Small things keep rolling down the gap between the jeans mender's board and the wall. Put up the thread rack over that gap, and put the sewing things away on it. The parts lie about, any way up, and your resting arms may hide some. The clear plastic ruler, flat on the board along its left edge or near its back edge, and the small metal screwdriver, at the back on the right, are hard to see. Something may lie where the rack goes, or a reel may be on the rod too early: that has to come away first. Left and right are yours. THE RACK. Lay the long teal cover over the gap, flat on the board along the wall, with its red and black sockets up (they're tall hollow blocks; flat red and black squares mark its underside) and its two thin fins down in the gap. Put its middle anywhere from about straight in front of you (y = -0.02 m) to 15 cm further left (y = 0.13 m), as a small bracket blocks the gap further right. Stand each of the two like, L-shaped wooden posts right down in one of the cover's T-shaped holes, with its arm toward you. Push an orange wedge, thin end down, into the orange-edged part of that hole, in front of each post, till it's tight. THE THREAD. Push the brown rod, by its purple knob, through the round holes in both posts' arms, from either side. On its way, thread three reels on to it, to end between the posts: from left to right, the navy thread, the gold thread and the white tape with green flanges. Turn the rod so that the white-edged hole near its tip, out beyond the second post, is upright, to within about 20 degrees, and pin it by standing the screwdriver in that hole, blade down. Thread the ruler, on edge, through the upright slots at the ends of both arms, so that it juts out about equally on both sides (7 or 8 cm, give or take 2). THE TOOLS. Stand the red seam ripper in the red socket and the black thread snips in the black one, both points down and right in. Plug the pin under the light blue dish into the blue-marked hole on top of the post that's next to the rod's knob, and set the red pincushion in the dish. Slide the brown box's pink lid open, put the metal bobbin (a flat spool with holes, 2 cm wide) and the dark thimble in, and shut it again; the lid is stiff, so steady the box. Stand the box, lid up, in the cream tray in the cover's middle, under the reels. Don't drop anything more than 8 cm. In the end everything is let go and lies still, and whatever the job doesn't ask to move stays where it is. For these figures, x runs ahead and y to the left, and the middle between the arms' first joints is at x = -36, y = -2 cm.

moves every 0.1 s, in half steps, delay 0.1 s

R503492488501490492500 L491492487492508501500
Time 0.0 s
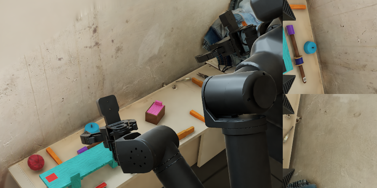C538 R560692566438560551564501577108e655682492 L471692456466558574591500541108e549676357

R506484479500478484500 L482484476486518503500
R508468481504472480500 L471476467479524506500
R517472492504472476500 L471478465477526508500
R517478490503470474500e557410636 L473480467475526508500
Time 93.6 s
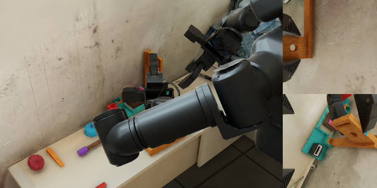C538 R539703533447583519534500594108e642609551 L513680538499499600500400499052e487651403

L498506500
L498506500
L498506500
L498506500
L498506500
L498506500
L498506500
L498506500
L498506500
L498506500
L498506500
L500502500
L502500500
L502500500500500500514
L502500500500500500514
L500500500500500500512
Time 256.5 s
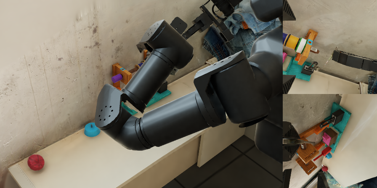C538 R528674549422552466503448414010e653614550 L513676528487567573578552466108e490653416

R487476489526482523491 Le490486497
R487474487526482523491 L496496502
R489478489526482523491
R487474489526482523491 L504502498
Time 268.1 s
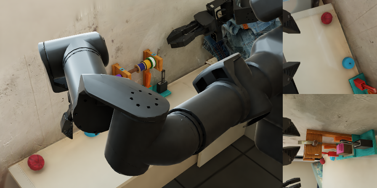C538 R528667546414535462543510410022e662619547 L460676432485596522594507534063e498595350

L463514432489482493500
L480512460493488493500
L482518460495490493500
L475526449493486491500e504482504
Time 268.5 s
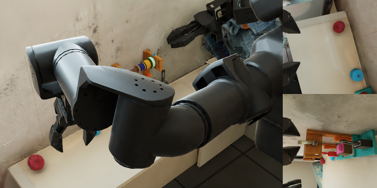C538 R528667546414535462543510410022e662619547 L454679422488598516590505543063e500591350

L468530438491482491500e499480510
L480520460494490495500
L483528464495492493500
L480542458493488491500
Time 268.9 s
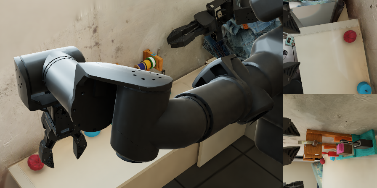C538 R528667546414535462543510410022e662619547 L448683413491599511586503551063e499590351

L477554449491484491500
L489536467495490493500
L491538473495492493500e489504511
L485552468495490493500e482514514
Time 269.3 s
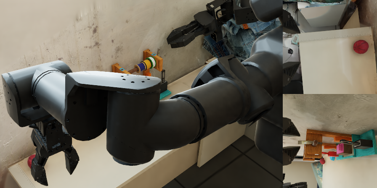C538 R528667546414535462543510410022e662619547 L445691406495600506582501558063e497593353

L484562460493488493500
L492542475497492494500
L494538483496494496500
L491540485496496496500
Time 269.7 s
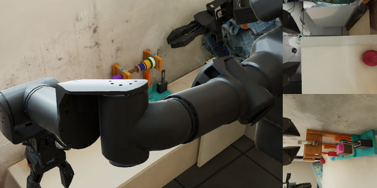C538 R528667546414535462543510410022e662619547 L442700400497600502578501563063e494596355

L495540485498496496500
L497530488498496496500
L497526488
L501520494498498498500
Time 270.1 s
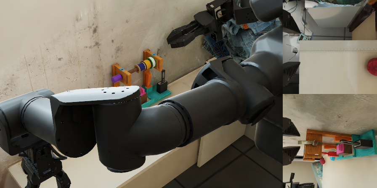C538 R528667546414535462543510410022e662619547 L440707398500600501576500565063e492600356

L500516496
L502516498
L502518498
L502518498
